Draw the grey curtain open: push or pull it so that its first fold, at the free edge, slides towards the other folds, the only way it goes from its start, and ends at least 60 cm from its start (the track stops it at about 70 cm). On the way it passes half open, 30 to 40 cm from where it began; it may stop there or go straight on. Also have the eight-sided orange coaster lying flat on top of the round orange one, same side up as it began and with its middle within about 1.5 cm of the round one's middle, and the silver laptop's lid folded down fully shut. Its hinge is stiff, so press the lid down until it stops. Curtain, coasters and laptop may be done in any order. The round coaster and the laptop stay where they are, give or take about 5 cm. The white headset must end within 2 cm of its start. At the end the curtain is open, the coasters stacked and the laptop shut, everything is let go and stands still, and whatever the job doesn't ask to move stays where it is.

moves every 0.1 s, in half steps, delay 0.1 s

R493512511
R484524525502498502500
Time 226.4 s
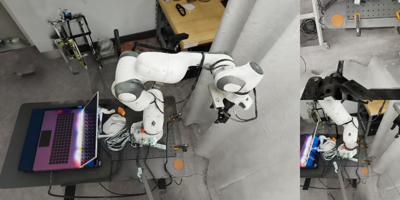C561 R580736359476596485494514599088e477663371

R470548550504496502500
R458568573506496502500
R444590598506494501500
R430604611506494499500
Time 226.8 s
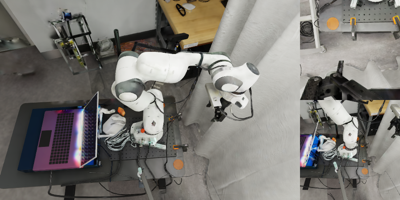C561 R577743365472595486491512599088e477663371

R420610618508494499500
R416612619508494497500
R414612615508494497500
R416612613508494497500
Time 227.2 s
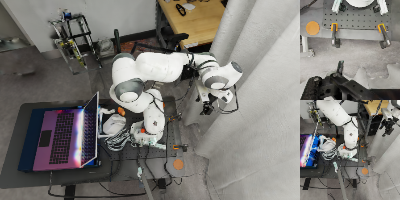C561 R567759383469594488486508599088e474664370

R418612614508494497500
R420612614508494497500
R420612610508494499500
R419614608508494501500
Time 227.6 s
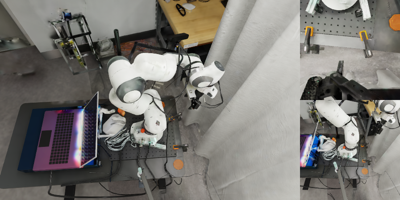C561 R555777400469595490482504598088e473664369

R413620601506496502500
R410624597504496502500
R400628586502496502493
R395630579502496502493
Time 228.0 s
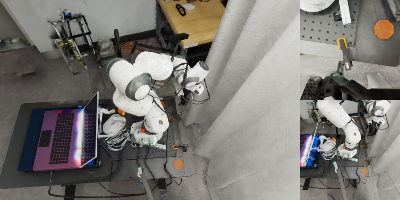C561 R542794415470595492478501597088e478663369

R398630564500498504491
R405628550
R423624534
R436618523
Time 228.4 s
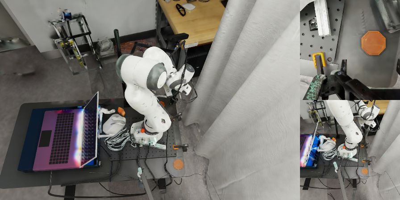C561 R528812425470595492474500597079e492660376

R453598512
R463580505
R475548506
R487524511
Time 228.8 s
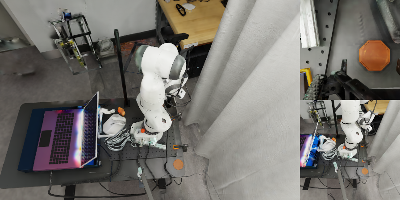C561 R521826425469595491475501597079e510661387

R495508514
R501498512
R501498508
R501498506
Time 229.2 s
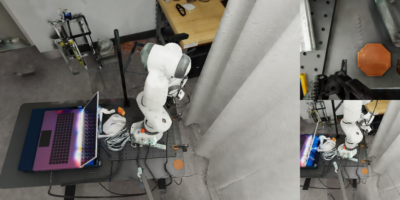C561 R520828426467594491475500597079e515662390

R500498504
hold
hold
hold
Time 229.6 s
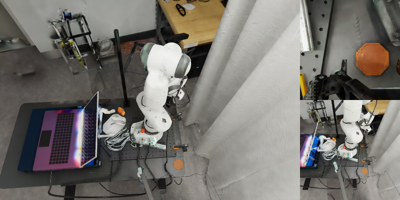C561 R520828427467594492476500597079e514662391

hold
hold
hold
hold
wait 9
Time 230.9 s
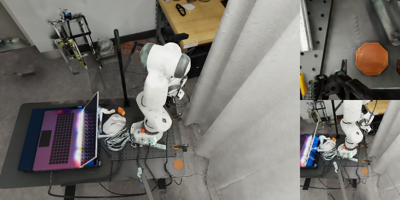C561 R520828427468594492476500597079e514662390

hold
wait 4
R498510504
R493522507
R489532509
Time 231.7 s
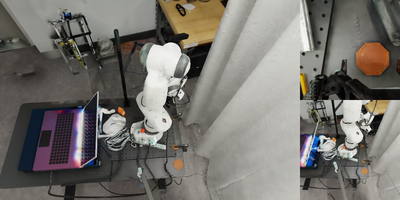C561 R520828426468595492476500597079e514662390

R485544511
R481550510
R481552510500498504500
R483550511
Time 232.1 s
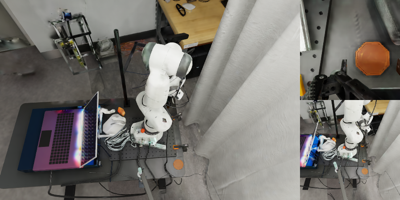C561 R520831427471595493476500597079e517663393

R487548513499498506500
R491542513499498506500
R495538514
R497532512
